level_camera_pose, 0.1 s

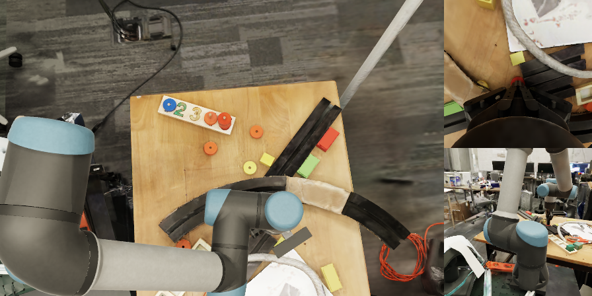R 125 1147 99, 0 100 0, -85 0 -53, 1. Camera 1181, 0 97 25, 100 0 0
R531787275500600500415500447001

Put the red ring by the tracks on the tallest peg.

R531788275499600500415500447000
